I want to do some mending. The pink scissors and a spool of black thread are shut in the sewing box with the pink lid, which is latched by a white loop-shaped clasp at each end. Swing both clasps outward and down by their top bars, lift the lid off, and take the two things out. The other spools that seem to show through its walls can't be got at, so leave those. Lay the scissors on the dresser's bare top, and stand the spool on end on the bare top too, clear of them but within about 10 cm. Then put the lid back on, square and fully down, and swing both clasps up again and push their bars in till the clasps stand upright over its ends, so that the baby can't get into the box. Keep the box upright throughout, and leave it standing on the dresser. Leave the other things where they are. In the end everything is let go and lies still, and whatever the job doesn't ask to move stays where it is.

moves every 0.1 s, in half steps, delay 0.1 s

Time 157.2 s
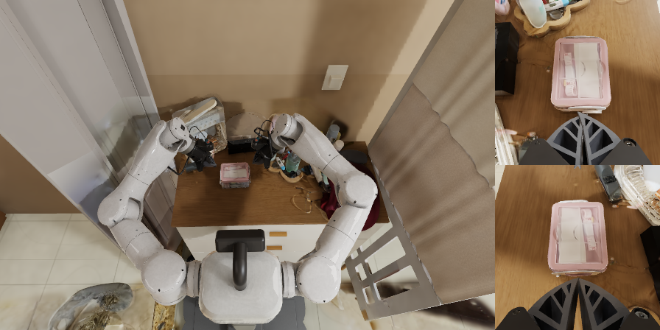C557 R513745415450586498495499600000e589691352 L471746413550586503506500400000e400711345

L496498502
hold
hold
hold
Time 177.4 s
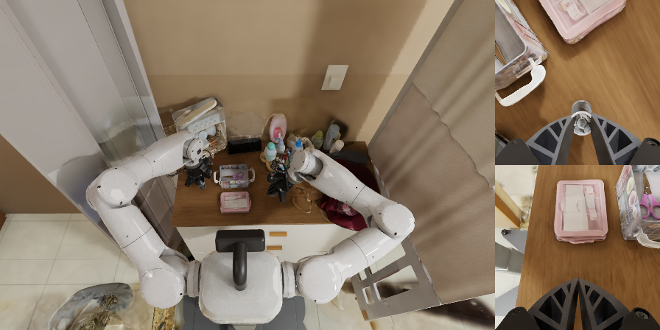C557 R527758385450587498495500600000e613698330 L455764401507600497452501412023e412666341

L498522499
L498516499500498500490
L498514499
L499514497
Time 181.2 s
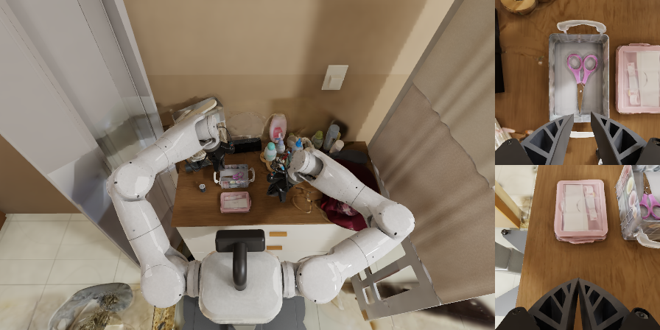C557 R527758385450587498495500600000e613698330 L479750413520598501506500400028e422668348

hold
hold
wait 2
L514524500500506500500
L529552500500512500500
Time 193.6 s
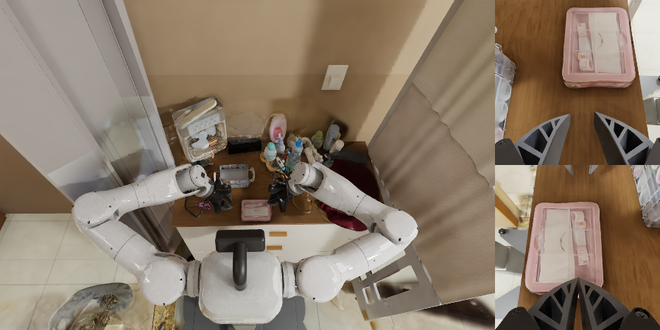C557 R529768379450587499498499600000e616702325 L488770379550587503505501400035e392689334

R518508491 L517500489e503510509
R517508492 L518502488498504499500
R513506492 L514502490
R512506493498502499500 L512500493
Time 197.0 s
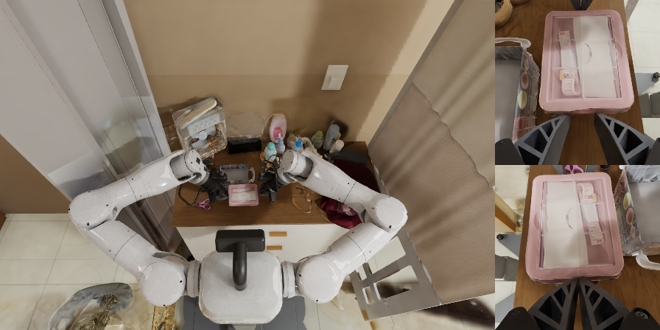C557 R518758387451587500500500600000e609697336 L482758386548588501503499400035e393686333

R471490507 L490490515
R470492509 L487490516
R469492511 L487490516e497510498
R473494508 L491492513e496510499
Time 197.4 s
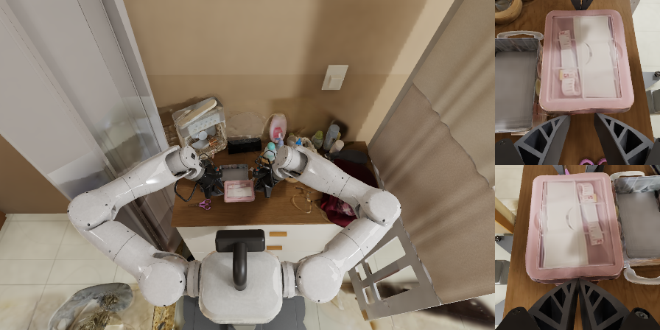C557 R514757390451587500500499600000e605696340 L478757389548588501503500400035e392685333

R478494504 L495494511
R479494503 L497494508
R480494501e486486510 L497494508
R478494500e487484508 L497494508
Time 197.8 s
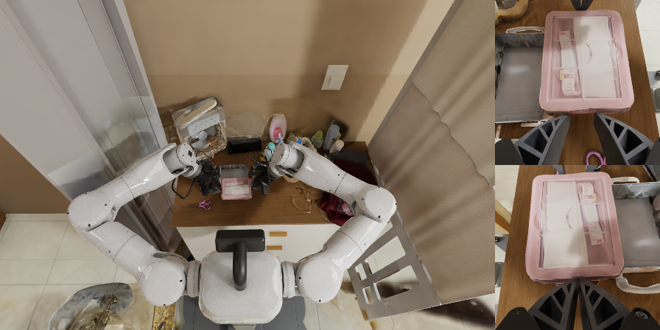C557 R511756393451587501500499600000e602696343 L476757392548588501503500400035e392687333

R480494501 L497494508
R481496499 L499494504
R484496494 L504494501
R488496492 L506496499
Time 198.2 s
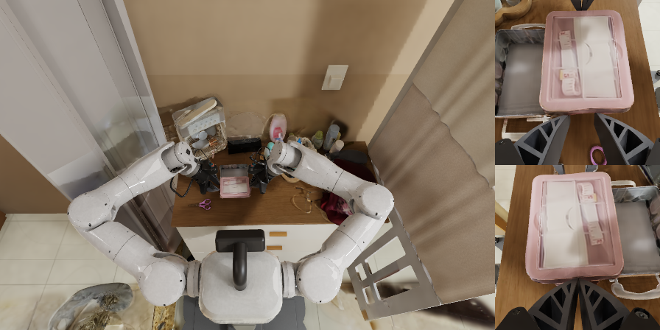C557 R510756394451587501500499600000e600694344 L474756393548587502503500400035e392687333

R488496492 L507494497
R488496492 L507494497
R488496492 L507494497
R488496492 L507494497
R488496492 L507494497
R488496492 L507494497
R486494522501496503500 L503494528503502495500
R483492551503496502500 L502494559506502494500
R483492558504496498500 L501498563505502496500
R484494559504498498500 L502498562505502496500
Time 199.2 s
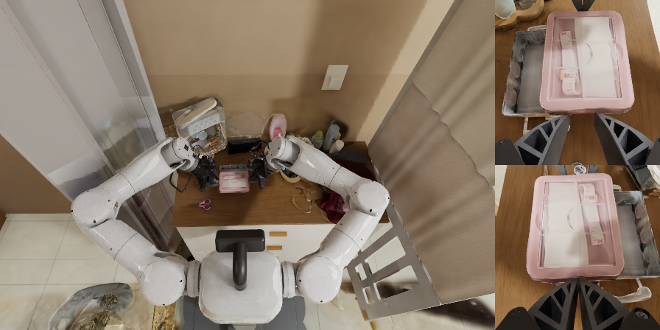C557 R509756401452587502499498600000e597693347 L473756401550586504503502400035e394687335

R484494564506498499500 L502496566505500496500
R484494559 L502496562505502496500
R486502529505498496500 L505506532506502494500e506522513
R487510501508498496500 L507514504509502494500e486528493
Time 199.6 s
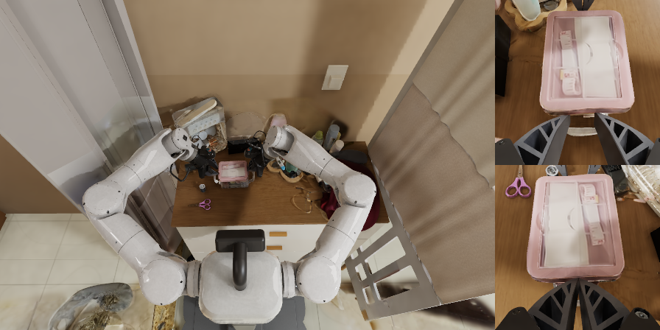C557 R507755414453588505499494600000e589692352 L472756413552585507503506400035e398687341

R488514489 L507518493504502493500
R489514491 L507516493
R493510496 L512506501
R497504501 L514498504
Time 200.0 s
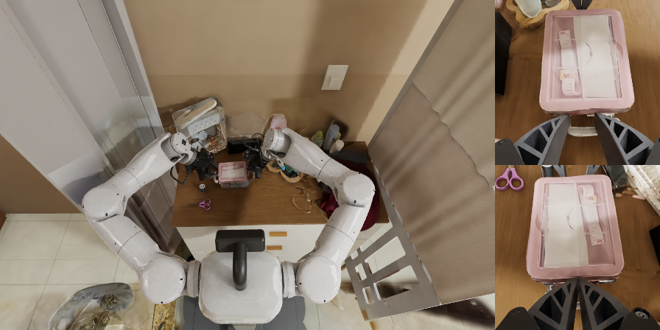C557 R507758414455589508499491600000e589692353 L471760414553584509503509400035e397691340

R499500504 L516494508
R501500503 L519494508
R496504499496498502500 L513496502497502501500
R491508496491498506500 L508496498493500503500
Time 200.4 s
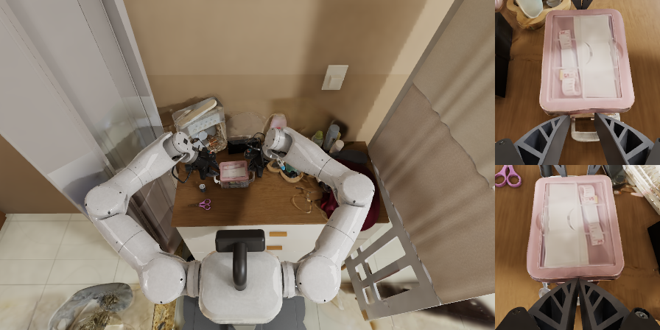C557 R508758416455589507499491600000e589693353 L473761415553584509503508400035e398691342

R489510495490498508500 L508498498491500503500
R492510494491498506500 L508498498492502504500
R492508494491498506500 L509498501493502503500
R489508495491498506500 L509500501493502503500
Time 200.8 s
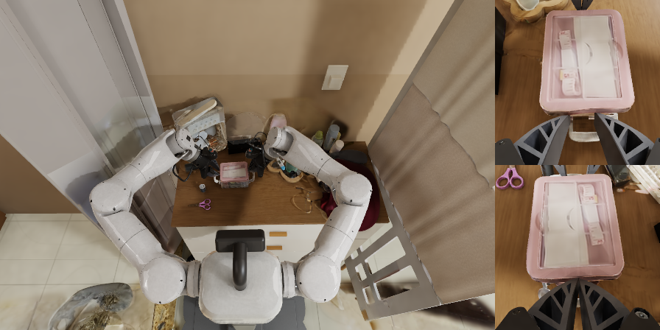C557 R508760416452588502499497600000e588694354 L473761415550586504503502400035e401690344

R503506499495498504500 L498502499
R515502503 L491504496
R520498499499500512500 L479500488501498488465
R522498496499502519500 L473498482499496483465
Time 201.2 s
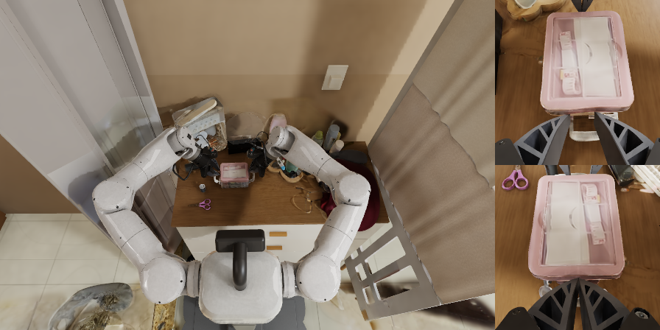C557 R509761415449586499497500600000e588696354 L472761414551586502502501400028e401690345

R520498492498502518500 L473498482499494483480
R513496494500502514500 L481496485500496486500
R509496497501502510500 L483498489499498490500
R508502498499506512500 L487502494501498488500
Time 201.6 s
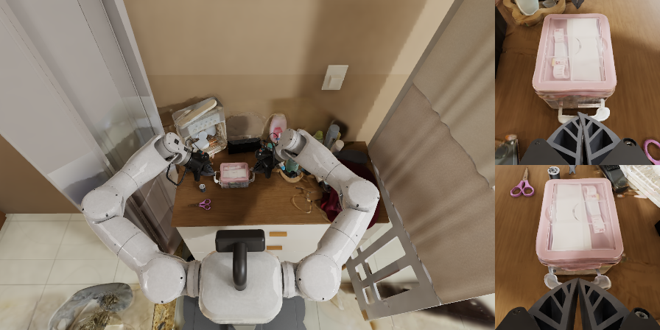C557 R513761414440580499498500600000e595699350 L468761411560580503505500400000e395694339

R507506500500510514500 L491504496500500486500e484526484
R510508499499510512500 L488508499501498488500
R508504498501510513500 L490510501501498488500
R508504498502512516500 L488510499500500486500
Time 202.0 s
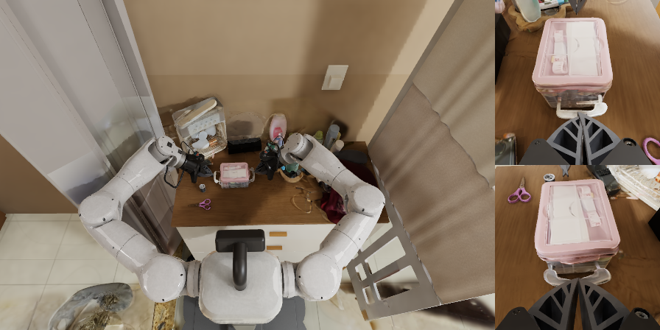C557 R515762414433574503505500600000e599702347 L466761411567574504505501400000e392697337

R509506497499512512500 L488508499499498487500
R506504499499506504500 L490506501
L496502499
hold
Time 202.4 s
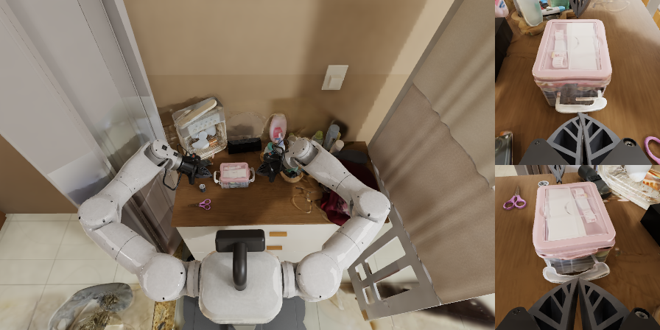C557 R516763414429570508511500599000e603705343 L465763410572570504505500400000e391700335

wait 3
R500510500500506507500 L501510503502502494500
R500522500501512513500 L502522504501502488500
R502530494501514513500 L501532503499500487500
R500528493503514514500 L503532502499502487500
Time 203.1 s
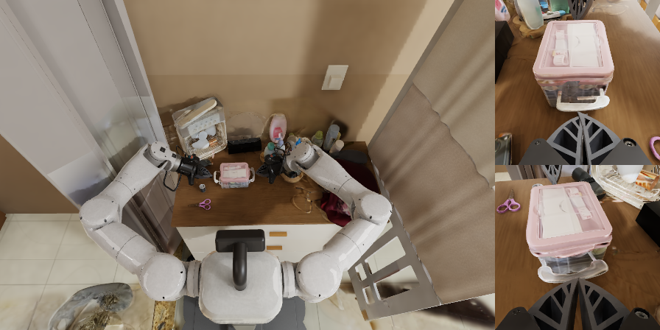C557 R516765415425565513517500599000e605707342 L465765411576565504504501400000e391701336

R487518494502508508500 L513522502499500494500
R477510494 L526512501
R479486498 L520490499
R492474497 L508476498
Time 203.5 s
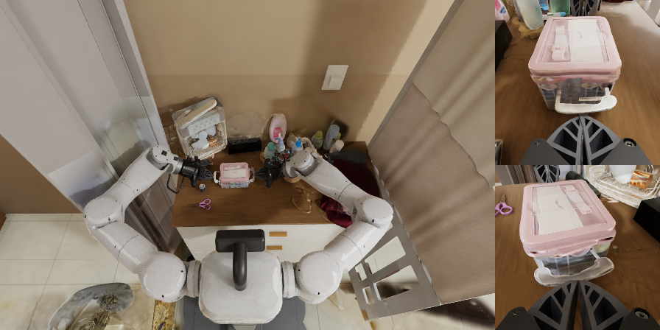C557 R513768414423562517522499598000e606709340 L468768411578562504505500400000e392703337

R497468501498492492500 L502468501500502507500
R497468501497484486500 L502466501500502514500
R489470505497480479500 L511468502500502522500
R488476504497478472500 L516470501501502527500
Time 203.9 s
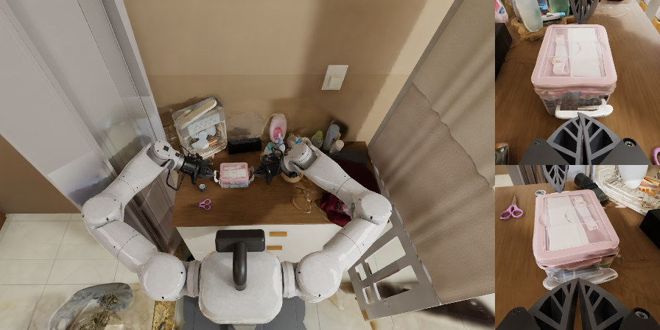C557 R513763413427567510514500599000e603706343 L468763411573568503505499400000e393700337

R481480504499478476500 L519478501502502526500e513480513
R482488505501482481500 L518484502501502520500e513488513
R489496502501486484500 L517490499500502514500
R492496502501492488500 L513494499501502510500
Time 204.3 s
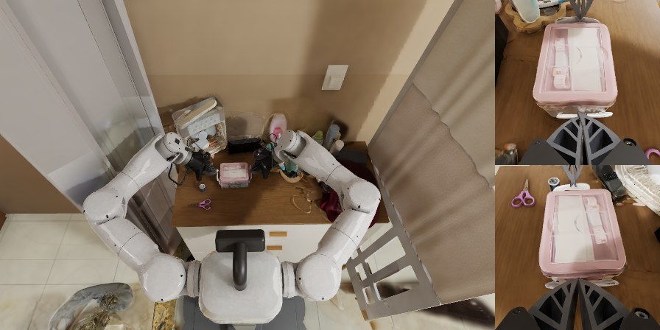C557 R510759414438578499499500600000e595699350 L471760412561579503505500400000e395696340

R492500502500498493500 L512494501501502506500
R490502501500500493500 L512498501501500506500
R490500501 L512500501
R487498501 L513500499
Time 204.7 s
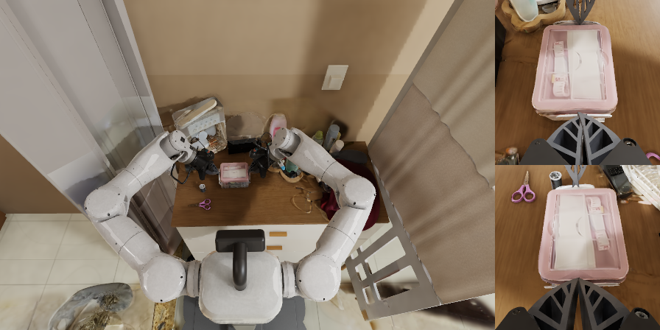C557 R508759414443582498497500600000e591697352 L473759412557582503505500400000e397695341

R490498501 L511500498
R494498498 L508500496
R495498497 L507500497
R495498497 L506500499
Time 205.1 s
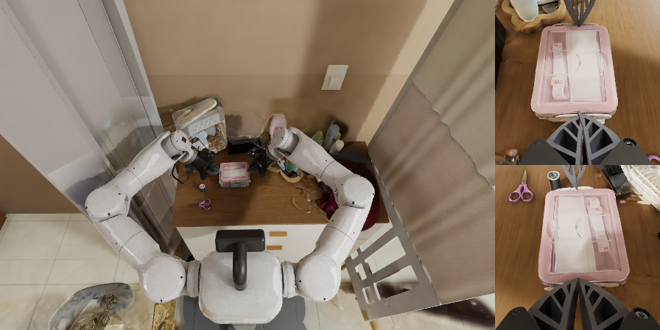C557 R507759414443582499498500600000e591697353 L474759412557582503505501400000e397695342

R495498497 L505500496
R495498497 L505500496
R495498497 L505500496
R495498497 L505498496
R521474502501496503540 L481474499498500499540
R548448508499496502540 L457452503498500499540
R555428518500500500540 L451430516502498501540
R543422514503500499528 L460422517502498501529
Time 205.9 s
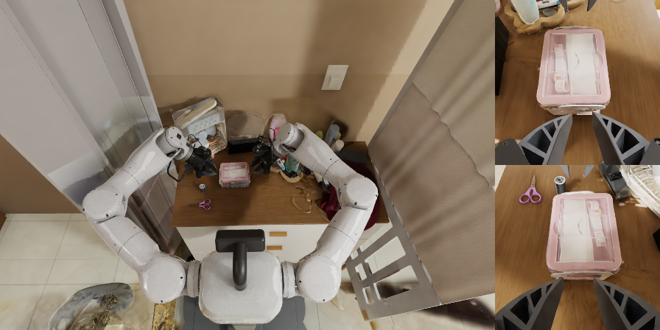C557 R513753414442582496495501600038e592695351 L469753412557582502504499400038e396693340

R521452509503500499515 L481450511503498499515
R506484506502502501505 L493482507503498499505
hold
hold
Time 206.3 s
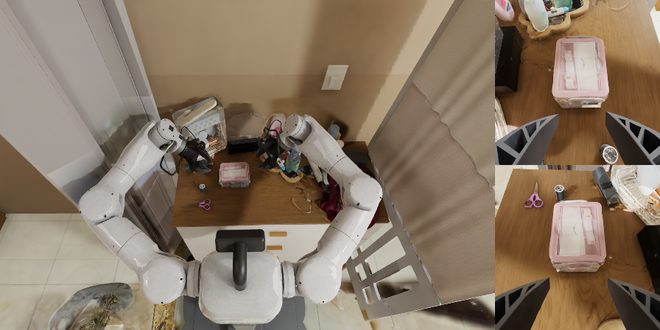C557 R517744416442582498495500600059e593691350 L465745413558582503505500400059e396690339

hold
hold
hold
hold
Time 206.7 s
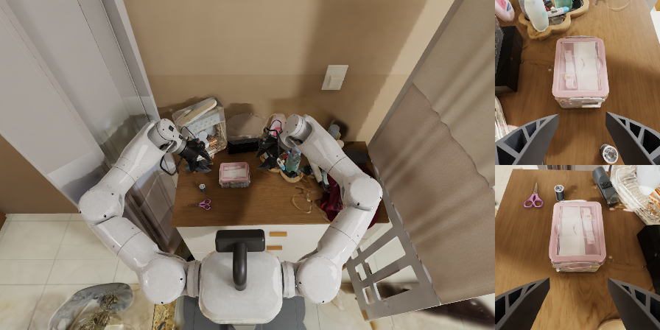C557 R517745416442582498495500600059e593691350 L465745413558582503505500400059e396690339

hold
hold
hold
hold
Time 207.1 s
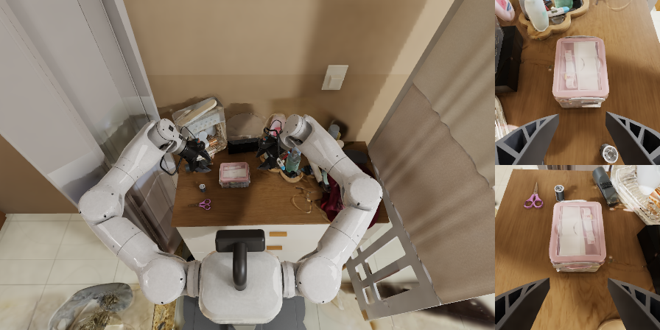C557 R517745416442582497495500600059e593691350 L465745413557582503505500400059e396690339

hold
hold
hold
hold
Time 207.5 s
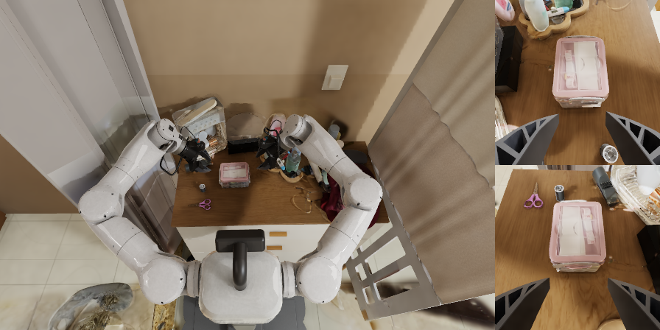C557 R517745416442582498495500600059e593691350 L465745413557582503505500400059e396690339

done
